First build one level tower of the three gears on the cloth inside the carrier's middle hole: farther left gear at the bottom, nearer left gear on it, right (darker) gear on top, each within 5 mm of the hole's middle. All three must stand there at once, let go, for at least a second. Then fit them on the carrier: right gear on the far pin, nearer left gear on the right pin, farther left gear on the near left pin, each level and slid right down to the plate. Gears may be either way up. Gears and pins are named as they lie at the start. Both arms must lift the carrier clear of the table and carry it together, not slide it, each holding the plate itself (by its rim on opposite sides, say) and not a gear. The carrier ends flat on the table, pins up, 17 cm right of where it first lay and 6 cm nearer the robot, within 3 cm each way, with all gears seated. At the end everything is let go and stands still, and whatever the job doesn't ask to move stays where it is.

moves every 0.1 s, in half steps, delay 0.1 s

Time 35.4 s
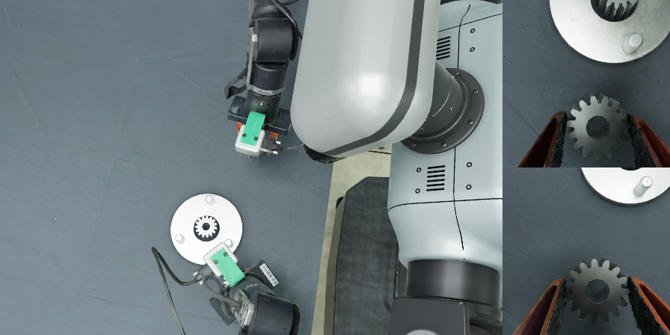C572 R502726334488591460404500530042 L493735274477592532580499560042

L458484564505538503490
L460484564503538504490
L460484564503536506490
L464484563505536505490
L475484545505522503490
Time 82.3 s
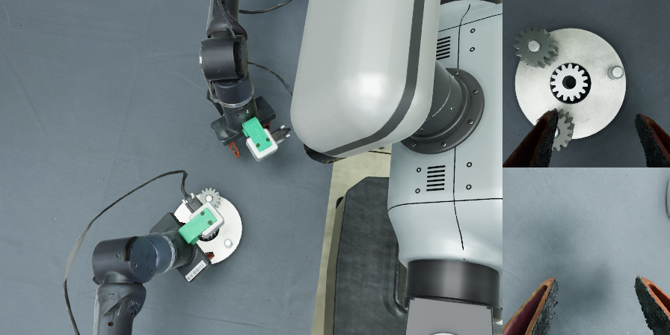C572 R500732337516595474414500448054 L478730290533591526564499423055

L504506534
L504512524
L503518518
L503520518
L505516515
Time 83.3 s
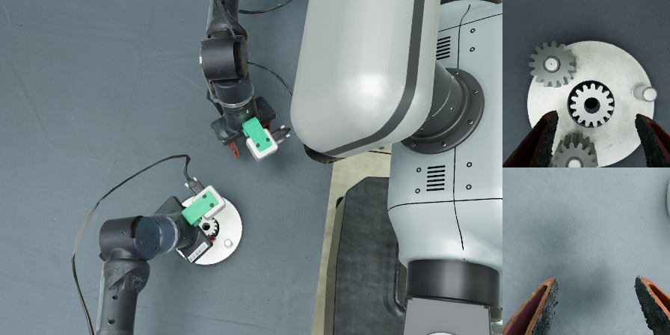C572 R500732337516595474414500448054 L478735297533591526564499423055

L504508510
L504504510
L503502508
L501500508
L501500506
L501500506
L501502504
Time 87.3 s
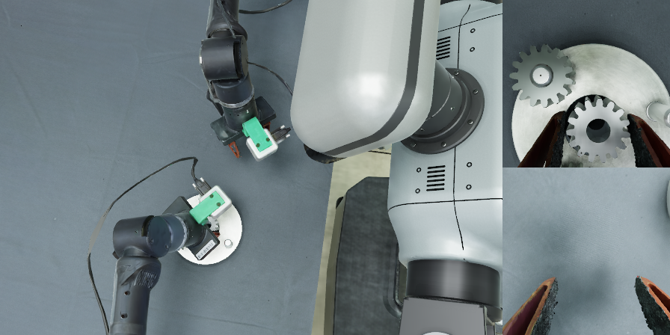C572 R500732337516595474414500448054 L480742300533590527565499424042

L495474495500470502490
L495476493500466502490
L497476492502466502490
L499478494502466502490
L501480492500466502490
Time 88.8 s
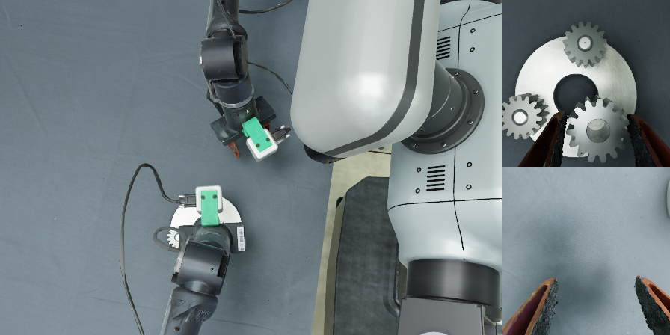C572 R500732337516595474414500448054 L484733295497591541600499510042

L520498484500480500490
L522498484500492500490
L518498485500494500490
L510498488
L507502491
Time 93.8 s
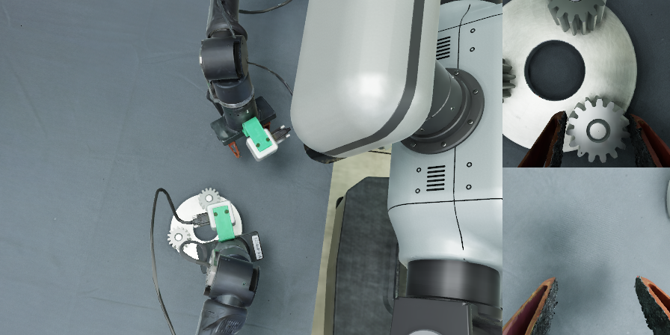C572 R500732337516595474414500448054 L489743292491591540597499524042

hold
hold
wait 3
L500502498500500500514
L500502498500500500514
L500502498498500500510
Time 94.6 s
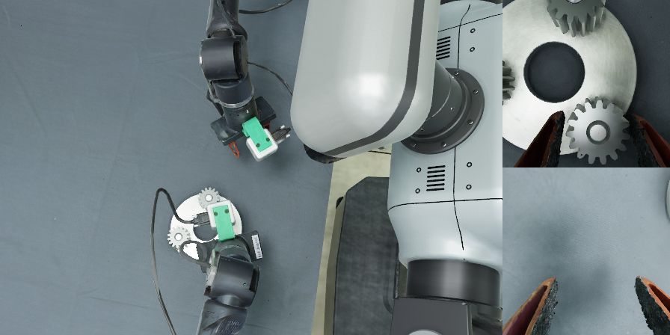C572 R500732337516595474414500448054 L489744292491591541597499524049

hold
hold
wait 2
L497482496
L497466496500498500500
L490458500502484502500
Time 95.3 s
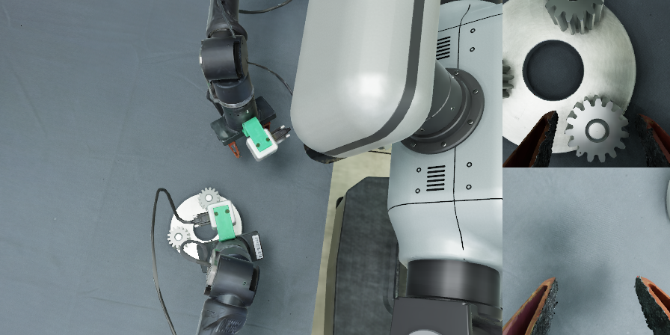C572 R500732337516595474414500448054 L490743292491591540597499524055

L480462499503472504500
L471474499503468506500
L465484498503468504500
L465494498503466504500
L461496498503466504500
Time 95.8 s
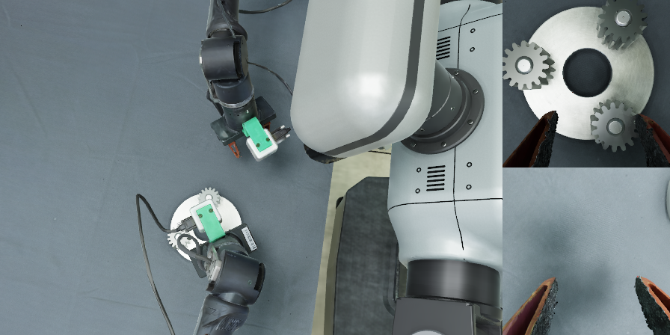C572 R500732337516595474414500448054 L485737291481590538589499546055

L465498500504468501500
L465498500503470504500
L475498498501480504500
L482498501500488502500
L480500501500490500500
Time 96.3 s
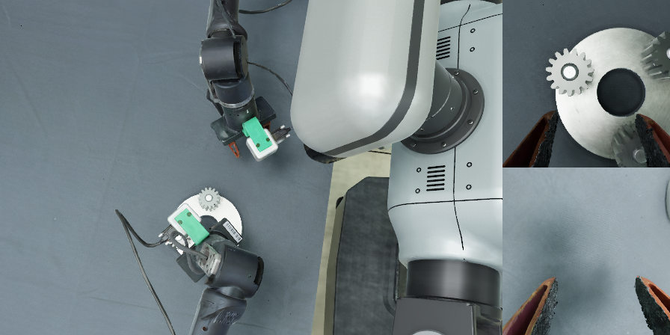C572 R500732337516595474414500448054 L477736290469589533573500569055

L480498499500490502500
L484498501502492502500
L488498500
L486498498500494500500
L484498499500492502500
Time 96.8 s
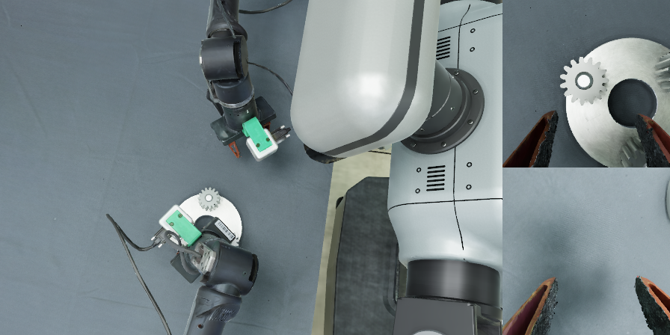C572 R500732337516595474414500448054 L474737290466589531568500573055

L486498500500494502500
L494498501
L496498501
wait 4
R489504484
R468512443
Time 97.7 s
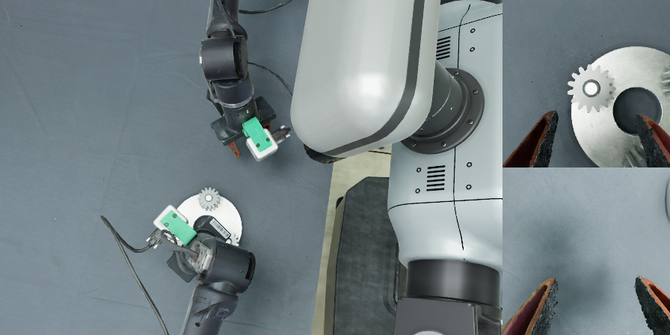C572 R500732337516595474414500448054 L472736290465588531566500576055

R447518393
R443518357500500500500
R457510353
R477502388
R493498444
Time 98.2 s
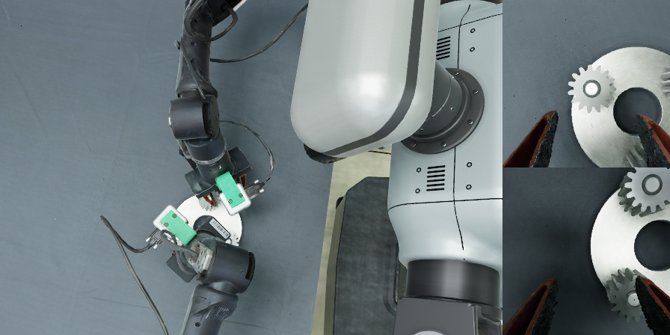C572 R489736314516595474413501450054 L472736290465588531565500576055

R498500486
R497502505
R497502505
R496500503
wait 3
R502508498 L498510500
R503516493 L496518501
R505520491500498500500 L498522502
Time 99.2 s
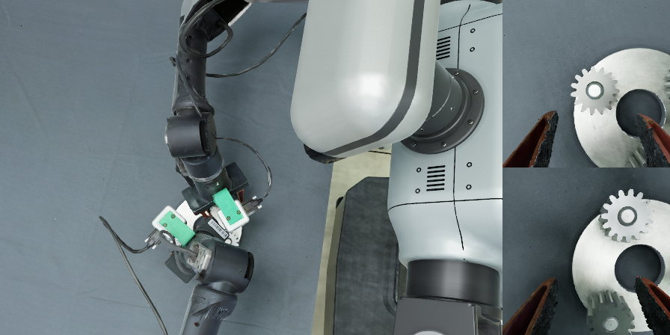C572 R488737307516595474414500449054 L470737290464588530565501576055

R508518488 L505522503
R506514489498496500500 L505520503
R505514491 L504520501
R503514493 L504518501
R505512493 L506516501
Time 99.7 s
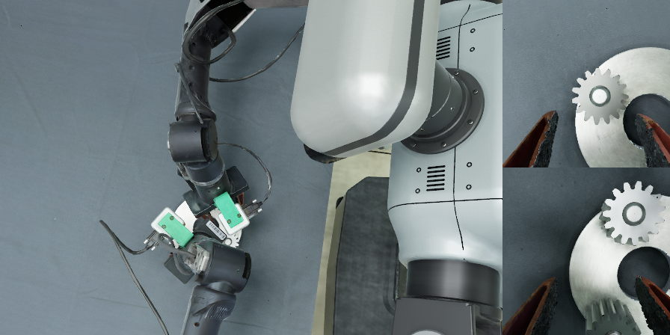C572 R488740307516595474414500448054 L470741290464588530565501576055

R505510493 L507514503
R505510493 L507514503
R505510493 L507514503
R505510493 L504512501
R503508493 L504512501
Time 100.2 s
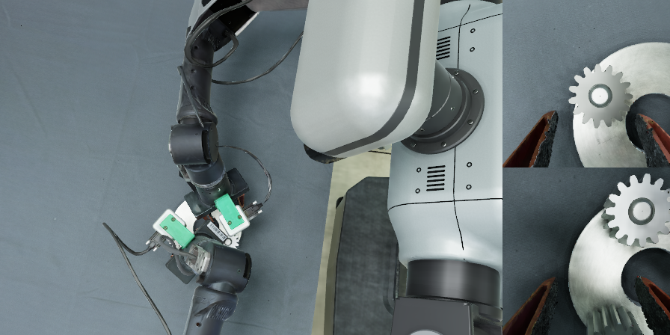C572 R488743307516595474414500449054 L470743290464588530565501576055

R503508493 L504510501
R503508493 L506512501
R505508493 L504512501
R505508493 L504512501
R505508493 L504512501
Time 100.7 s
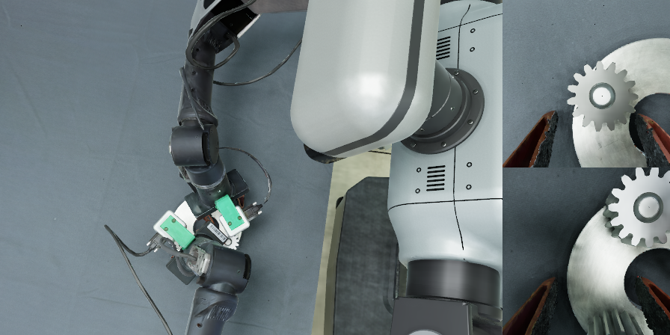C572 R488745307516595475414501448054 L470746290464588530565501576055

R503508493 L507512503
R503510493 L507512503
R503508491 L507508503
R505502491498498498465 L504506501502500498465
R505500491498498500465 L504504501502500498465
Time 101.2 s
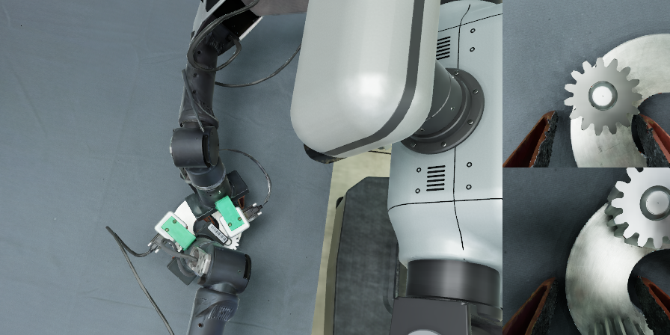C572 R488747307516595475414501449049 L470747290464588530565500576049

R503500493498498500476 L502504500500500500478
R505498493498498498476 L502504498500500500477
R505498493498498498476 L502504498500500500477
R503500493 L502504498
R503500493 L502504498
R503500493
R503500495
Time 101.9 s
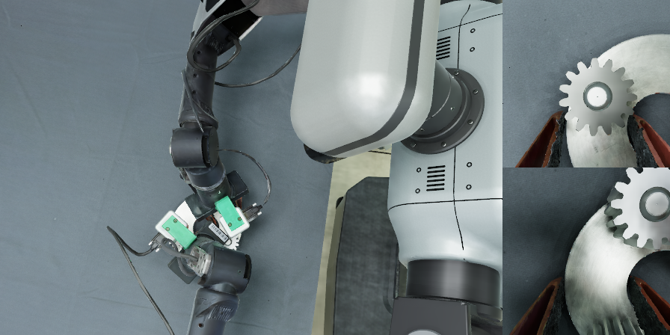C572 R488748307516595474415501448045 L470747290464588531565500576044

R503500495
R503500495
R503500495
R501500496
R501500496
R501500496
R501500496
R501500496
R501500496
R500488500 L499490496
R499478506500502500490 L499480494
R499480506 L499480496
R495472507 L496472499
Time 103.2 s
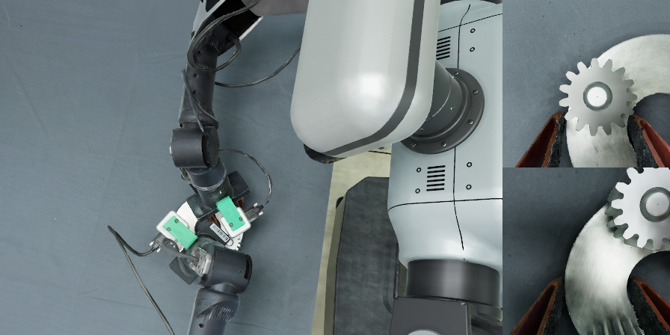C572 R489747307517595474415501448045 L471747290465589530565499576044

R489462508 L489462498
R485456509 L488456500
R485468509 L486468500
R488480510 L488480500
R490486510 L492486499
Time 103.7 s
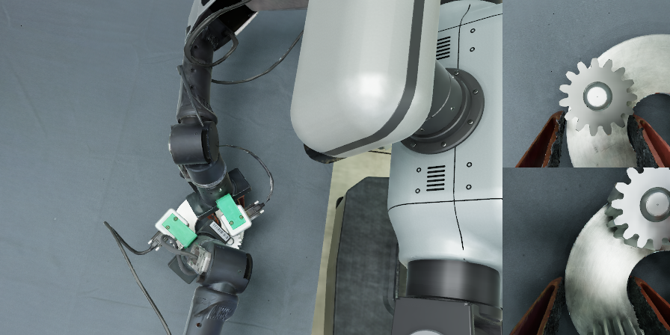C572 R489742306518595474415502448045 L472742290466589530565499576044

R490488510 L492488499
R490488510 L492488499
R490488510 L492488499
R491492508 L494490499
R493496505 L495496497
R495498505 L497498496
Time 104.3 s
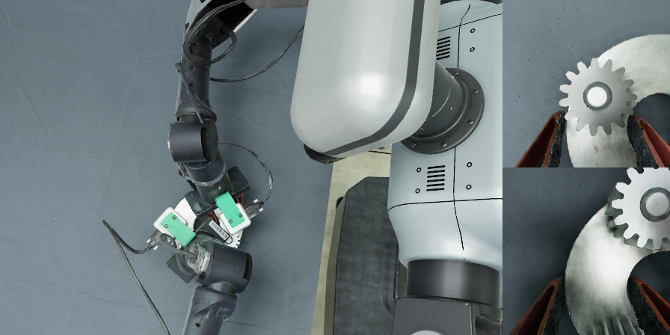C572 R489741307517595474415501448045 L471741290465589531565499576044

R497500505
R497500505
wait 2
R506500509502502502490 L504502510
R513502518500504500490 L509504519498502498490
R518504523500506498490 L515506528498506498490
R513504518 L512508522
R513504518500504500490 L512506522
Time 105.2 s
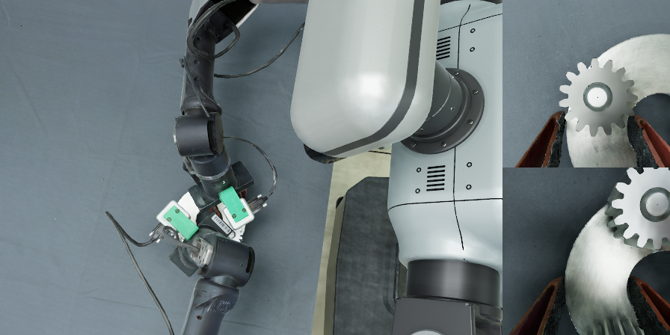C572 R490740310516595474414500450045 L472740293466588532567499574044

R516504522500506500490 L515506526498504500490
R521502527500506498490 L518506532500506500490
R519502527500506498490 L518506532500506500490
R519502527500506498490 L516506532498506500490
R513504518 L512506522
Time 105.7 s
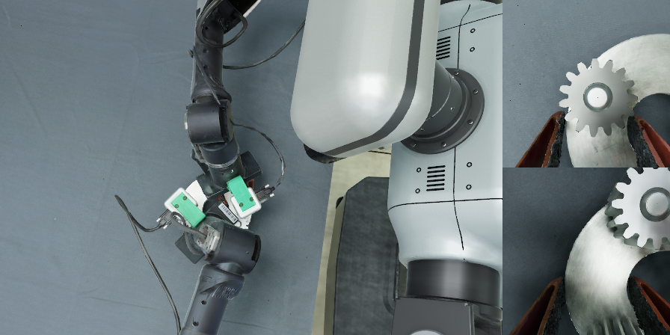C572 R494740315514595474412500453045 L475740299467588533569499572044

R513504518500506498490 L512506522498504498490
R516502520500506498490 L515506526498506498490
R520502525500508498490 L518506532498506498490
R520502525500508498490 L518504532498506500490
R520502525498506498490 L519506531498506500490
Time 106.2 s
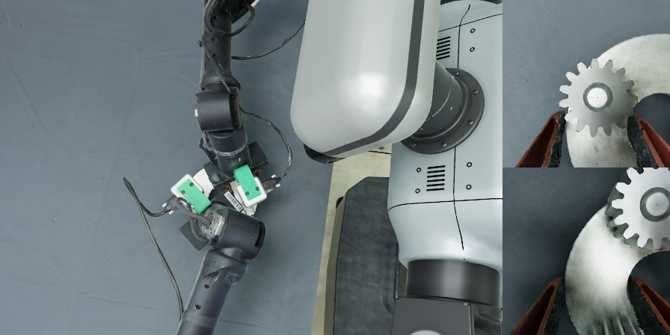C572 R497740320513595473410500456045 L477740305468588534572499569044

R520502525498506498490 L518506533498506500490
R513502516 L512506522
R515502516500504498490 L514506520500504498490
R517502517500506498490 L514504524498506500490
R520502525500506498490 L518506532498506500490
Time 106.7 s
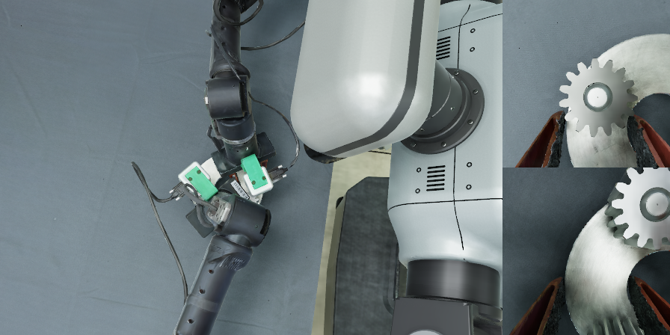C572 R499740324512595472409500459045 L480740310469588535574499567044

R521502527500506498490 L520506533498506498490
R520502525500506498490 L520506533498506498490
R520502525498506498490 L519504531498506500490
R515502514 L514504520
R515502516500506498490 L514504522500504500490
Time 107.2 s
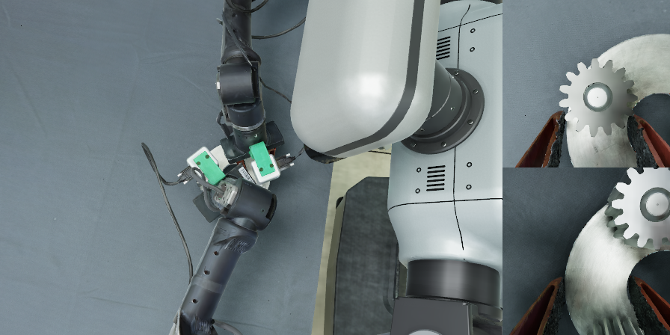C572 R503740330511595472407500463045 L483740317471588536577499564044

R517502519500506498490 L515504526500506500490
R520502525500506498490 L518506532498506498490
R520502525500506498490 L520504533498506498490
R522502525498506498490 L520504533498506500490
R522502523498506498490 L519504531498506500490
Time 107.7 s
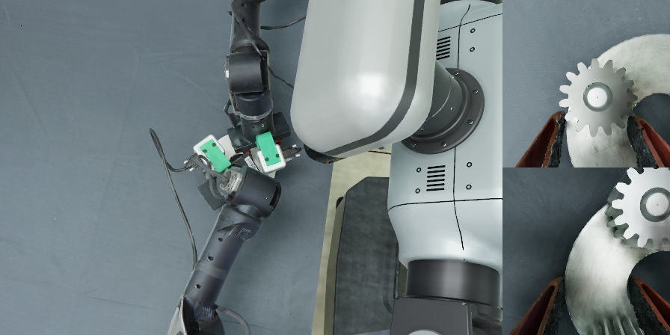C572 R506740335510595472406500466045 L485740322472588538579499561044

R517502515 L516504522
R515502514500504498490 L514506520500504498490
R515504514500506498490 L514508522500504500490
R517506517 L516508524498504500490
R519506515 L516508522498504500490
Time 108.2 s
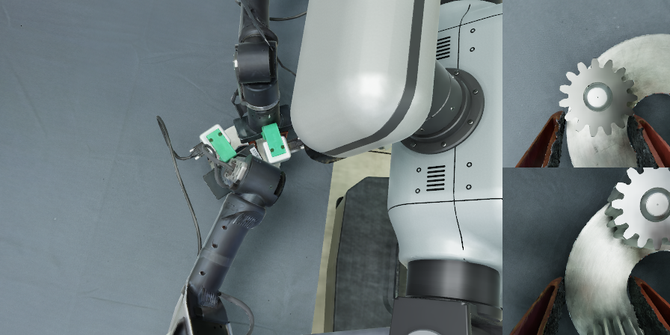C572 R509741339509595472405500470045 L488741327473588539581499558044

R516506513498504498490 L514508520
R512504512 L512508520498504500490
R512504510498504498490 L511506516
R509506505 L510508510
R509510503 L507512507
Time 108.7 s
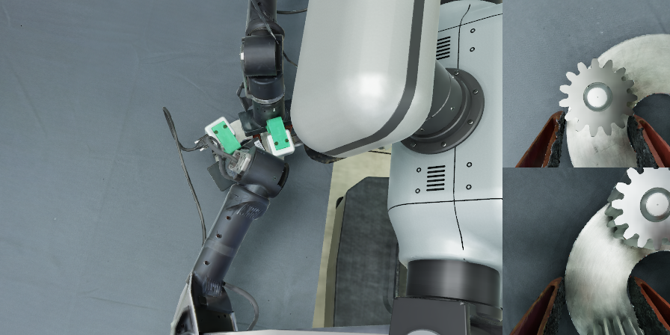C572 R511742342508595471404500471045 L490742331474588539582500557044

R506512501 L505514507500502500490
R506512501 L507514505
R504512501 L507512505
R504512501 L507512505
R504510501 L505512505
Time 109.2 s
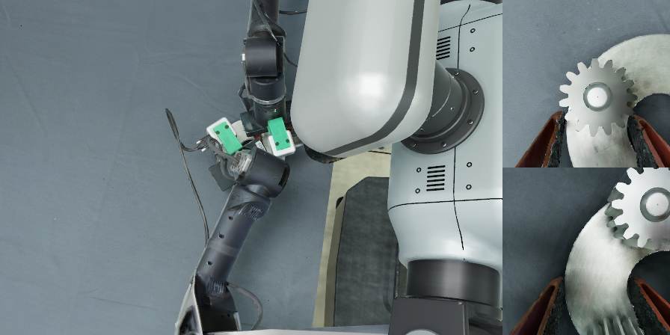C572 R511744343509595471404500472045 L490744331474588539583499556044

R506510501 L507512505
R506510501 L507512505
R506512501 L507512505
R504512501 L507512505
R504512501500502498490 L505512507
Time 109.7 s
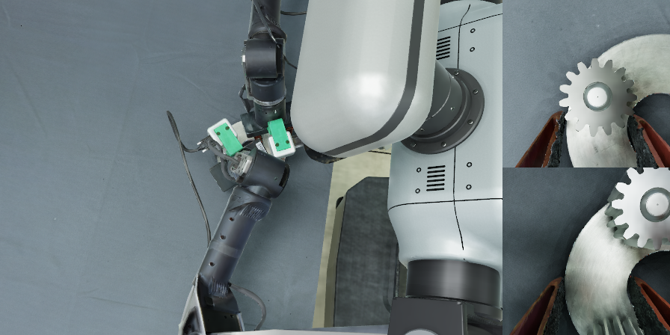C572 R511746343509595471404500472045 L490746332474588539583499556044

R505510503 L507512507
R505510503 L507510507
R504508501 L507508505
R504504501 L507504505
R504504501 L507504505
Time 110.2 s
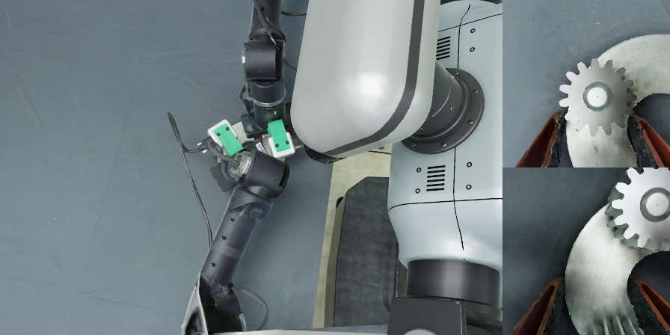C572 R511747343509595471404500472045 L490747332474588539583499556044

R504504501 L507504505
R504504501 L507504505
R504504501 L505502503
R502502502 L503502504
L502502502
L503502504
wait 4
R502500498500500500514 L502502500500502498514
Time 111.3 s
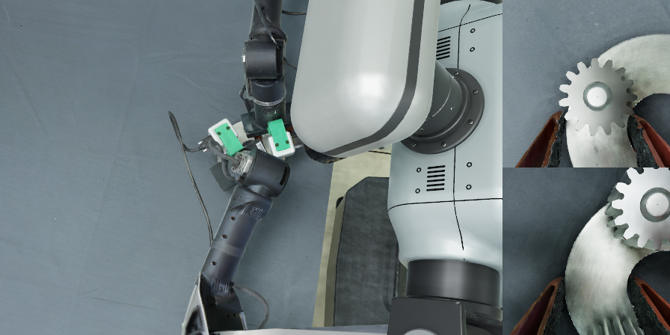C572 R512747344508595470404500472045 L490747332474588539583500556044

R502500498500500500512 L502502502500502498513
R500502500500498502509 L502502500500502498510
L506502499
L506502499
L506500499
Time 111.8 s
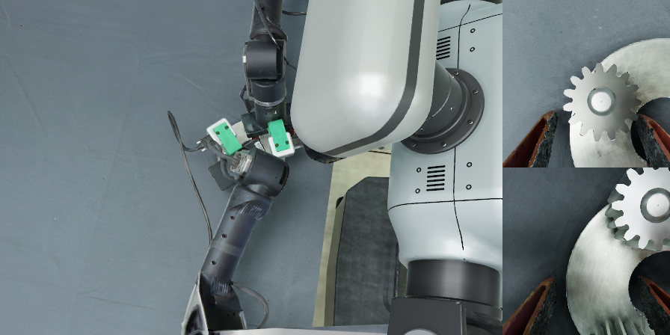C572 R512748343509595470403501474056 L489747333473588539583501556055

R500488498 L506488499
R499476496 L504476499
R500474498 L498472502
R498474502 L492464503
R499472504 L492460503
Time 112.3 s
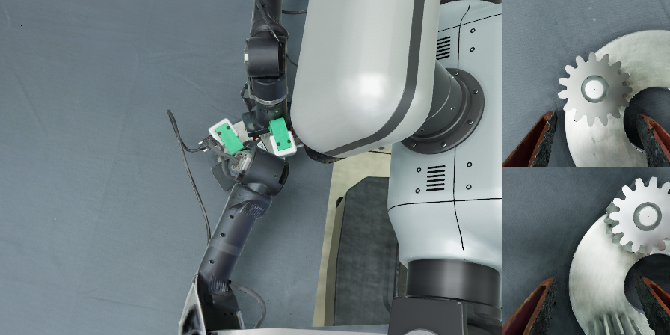C572 R512744343508595470404500473056 L491746332476590537583499556056

R497468507 L493458505505500503500
R497478507 L491466506505500505500
R501478508 L490468500
R506476511 L491466493
R504472513 L488462490
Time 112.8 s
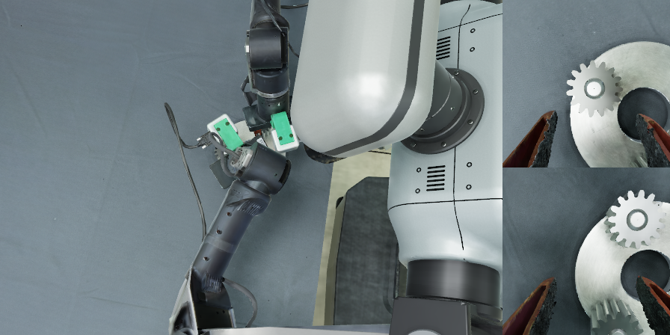C572 R513738343508595470404500473056 L491740331475589539583498556056

R502482512 L484474491
R502482512 L484474489
R506478513 L487470486
R509474517 L485464484
R509474519 L483464483
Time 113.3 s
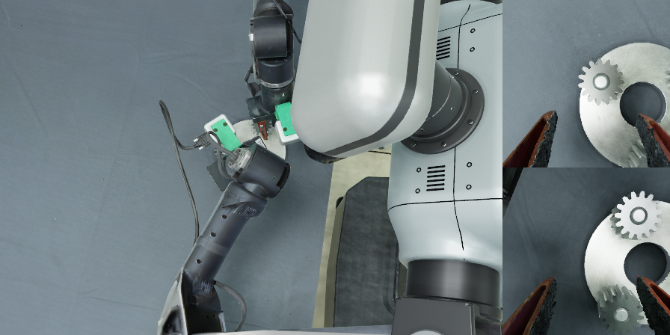C572 R515733345508595470404500473056 L490734329476589539583498556056

R507476517 L483468485
R502484512 L484478491
R499494506 L489486496
L494490499
L494492499
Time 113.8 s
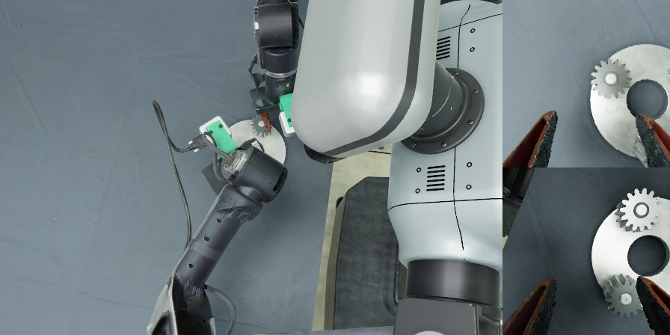C572 R516729348508595470404500473056 L489731326475589539583499556056

L494492499
L494492501
L496494501
L496496501
L498498500
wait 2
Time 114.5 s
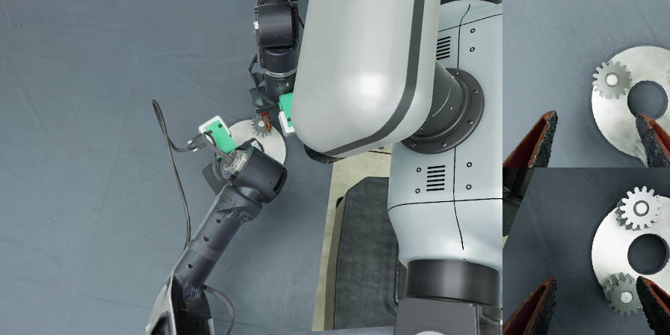C572 R516729348508595470404500473056 L488730326474588539583499556056

hold
hold
hold
hold
hold
